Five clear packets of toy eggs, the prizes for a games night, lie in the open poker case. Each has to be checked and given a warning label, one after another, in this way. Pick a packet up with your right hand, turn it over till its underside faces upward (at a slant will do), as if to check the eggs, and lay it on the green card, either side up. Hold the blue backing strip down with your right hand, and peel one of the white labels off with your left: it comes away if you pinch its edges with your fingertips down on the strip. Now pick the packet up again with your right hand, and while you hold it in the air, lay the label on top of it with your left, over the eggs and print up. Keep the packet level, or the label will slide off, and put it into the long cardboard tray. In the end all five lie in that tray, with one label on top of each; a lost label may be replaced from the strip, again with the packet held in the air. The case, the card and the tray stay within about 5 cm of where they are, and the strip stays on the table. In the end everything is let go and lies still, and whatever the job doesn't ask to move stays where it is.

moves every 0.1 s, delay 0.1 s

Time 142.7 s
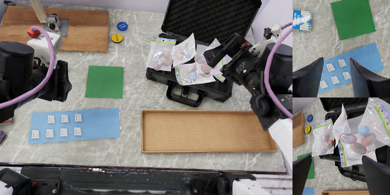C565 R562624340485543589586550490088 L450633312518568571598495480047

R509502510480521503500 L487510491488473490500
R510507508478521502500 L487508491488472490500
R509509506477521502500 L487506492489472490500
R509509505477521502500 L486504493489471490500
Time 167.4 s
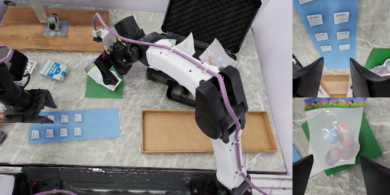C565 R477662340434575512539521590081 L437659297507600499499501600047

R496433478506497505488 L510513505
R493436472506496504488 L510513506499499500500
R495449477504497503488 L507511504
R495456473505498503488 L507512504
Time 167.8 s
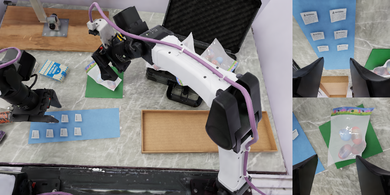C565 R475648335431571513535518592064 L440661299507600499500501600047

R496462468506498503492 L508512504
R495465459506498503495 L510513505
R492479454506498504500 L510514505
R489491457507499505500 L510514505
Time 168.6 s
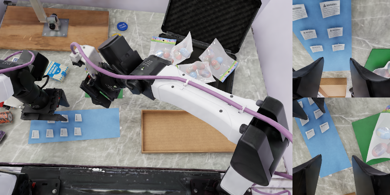C565 R470646311429569511526511596053 L445665301507600500500500600047

R492516485508502508500 L509513504
R492508486506501507500 L507512503
R489507490507501508500 L506511503
R488506495508501510500 L505511502
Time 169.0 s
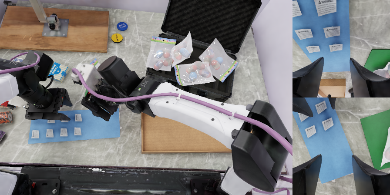C565 R470656305428568512524508597053 L447666302507600500499500600047

R489516493508501510500 L506512502
R491523489507500508500 L506512501
R489522490507500509500 L505513501
R488511497506501508500 L503511500
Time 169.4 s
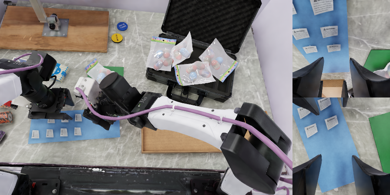C565 R469665301425565514521503598053 L448668303507600500499500600047

R491513500504502506500 L502511500
R494515502503502505500 L502512499
R497518501502502504500 L502512499
R500521500501502502500 L502513498
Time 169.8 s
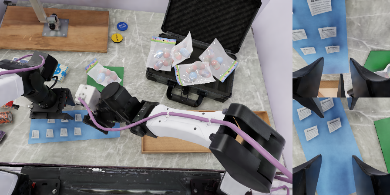C565 R467670300422560516520500598053 L448669304507600500499500600047

R500518500 L502512498
R499510501501502502500 L502510498
R499507501501502502500 L502509498
R499507500 L501509499
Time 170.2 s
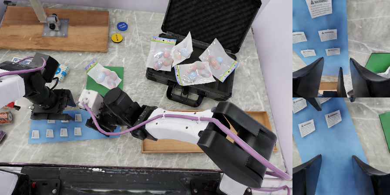C565 R468675299422560517521500598053 L448670304507600500499500600047

R500510500 L501510498
R502512499 L501510498
R502513499 L501510498
R504515499 L501509498
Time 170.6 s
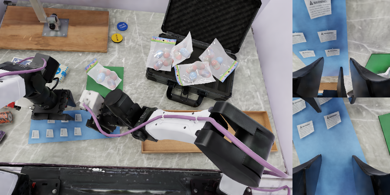C565 R467676300420558518521499598053 L449671304507600500499500600047

R504514498 L501509498
R505515498498502498500 L501509498
R506515498497502497500 L501508498
R506515497497502497500 L501507498
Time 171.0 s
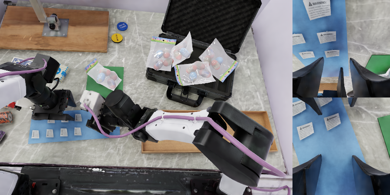C565 R467676300419556518521498598053 L449672304507600500499501600047

R506515497497502496500 L501504498
R506515497497502496500
R506514497497502496500
R506514497497501496500
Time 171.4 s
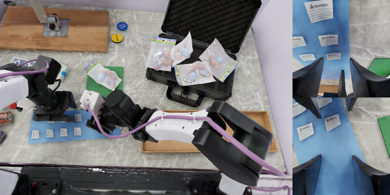C565 R467676300419555518521498598053 L449673303507600498498502600047

R507514496497501496500
R507514496497501496500
R507514496497501496500
R507514497497501495500
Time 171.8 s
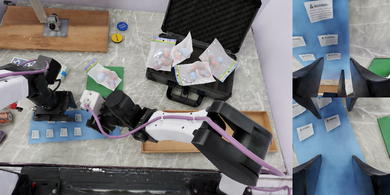C565 R466676300418555518521498598053 L449673303507600498498502600047

R507514496497501495500
R507514496497501495500 L504502499
R507514497497501495500 L509504498
R507514496497501495500 L512507498
R507514496497501495500 L513509498
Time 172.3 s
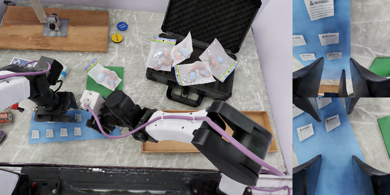C565 R466676300418555518521498598053 L450674303507600498499502600047

R507514497497501495500 L508510500
R507514496497501495500 L505511501
R507514496497501495500 L502511501
R507514496497501495500 L501511500
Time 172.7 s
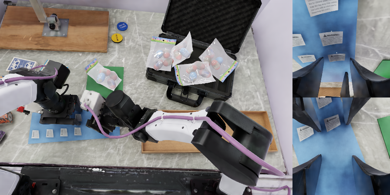C565 R466676300418555518521498598053 L453677301507600497499503600047

R507514496497501495500 L501508500
R507514496497501495500 L500506500
R507514496497501495500 L500506499
R507514496497501495500 L500506499
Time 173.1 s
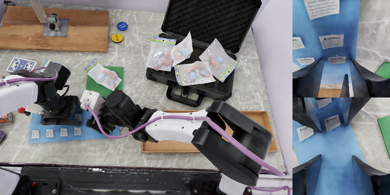C565 R466676300418555518521498598053 L453678301507600498499502600046

R507514497497501495500 L500506499500500501494
R507514497497501495500 L500506499500500501494
R507514497497501495500 L500506498500500501488
R507514497497501495500 L500506497499500500488
R507514496497501495500 L500506496499501500488
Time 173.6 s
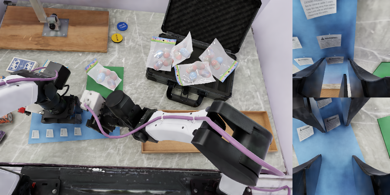C565 R466676300418555518521498598053 L453678302507600499498501600036

R507514496497501495500 L500506495499501501488
R507514496497501495500 L499506495499501501488
R507514496497501495500 L499506495499501501489
R507514496497501495500 L499506497499501501493
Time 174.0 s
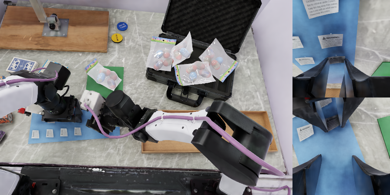C565 R466676300418555518521498598053 L453678302508600499498501600026

R507514496497501495500 L499506498499501501494
R507514497497501495500 L499506498499501501494
R507514496497501495500 L499501498499501501504
R507514496497501495500 L499496498
R507514496497501495500 L499491498
R507514496497501495500 L500487499
R507514496497501495500 L500482499
R507514496497501495500 L500477499
R507514496497501495500 L500468499
R508514497497501495500 L500460500
R509515497498501494500 L501463500
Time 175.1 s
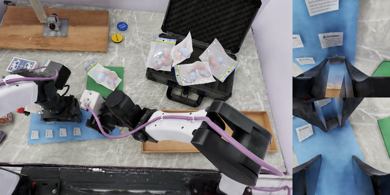C565 R466675300418554518521499598053 L453676301505600497497503600026

R510516497498501493500 L502468501
R510514497498501494500 L502477501502501498500
R510514497498501494500 L501484500
R510514497498501494500 L502486502
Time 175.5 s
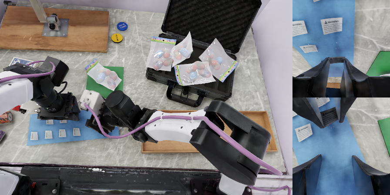C565 R466676300418554518521499598053 L453671301505600497497503600026

R510514497498501494500 L502486504
R510514497498501494500 L502487504
R510514497498501494500 L501490504
R510514497498501494500 L500495501
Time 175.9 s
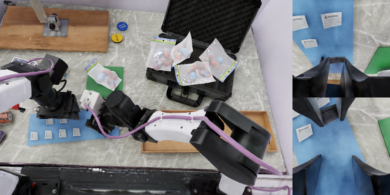C565 R466676300418554518521499598053 L453668301506600498497502600026

R510514497498501494500
R510514497498501494500
R510514497498501494500
R510514497498501494500
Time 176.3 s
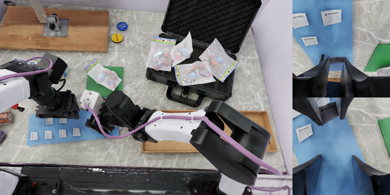C565 R466676300418554518521499598053 L453667301506600499498502600026

R510514497498501494500
R510514497498501494500
R510514497498501494500
R510514497498501494500
R506508499499501495500 L500495501500502498500
R503503500500501497500 L499490500500505495500
R498495503501500500500 L499484499499508492500
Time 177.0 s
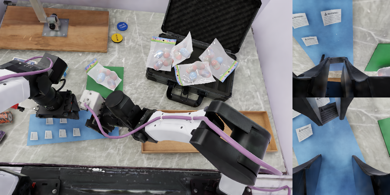C565 R466676300418554519522499598053 L454667301507600499500502600026

R493488505502500502500 L497480498498509491500
R490478506502500504500 L498477496498510490500
R487468508503500505500 L499476494498511490500
R487456509503501505500 L499477492497512489500
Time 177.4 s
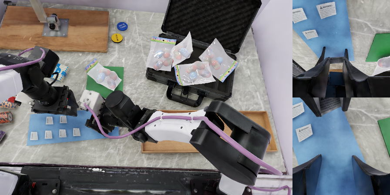C565 R466676300418554519522499598053 L453662302515599497507502600026

R488443511503501505500 L499476492497512489500
R492432518503504505535 L499477492497512489500
R495420525504505505535 L499479491497511490500
R494425524505505508525 L500487491496508492500
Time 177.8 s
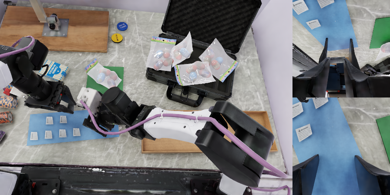C565 R466673301421559518523500597074 L452654302524597495518500598026

R495434522504504508500 L500492492496506494500
R502443527503506506500 L500493493496506494500
R506443534502507503500 L499490495496506493500
R507435543502509504500 L499489496496506493500
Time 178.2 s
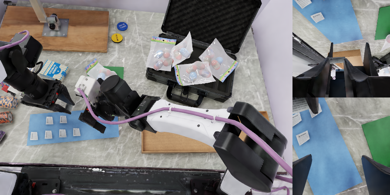C565 R467664306423561521527500596087 L452651301529596493525500597026

R503438535504507506500 L499493496496504494500
R506447535504507505500 L500493495495505494500
R510457535503507504500 L500491495495505493500
R512458543503508504500 L499489496495506492500
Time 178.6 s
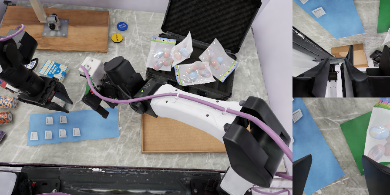C565 R471659316428564527535501594087 L452648300533594490530499595026

R512465550503509504500 L499488496496506492500
R511478547503508503500 L499488494495506492500
R508489537502506501500 L500489494495506493500
R505491529502504501500 L501491495495505493500
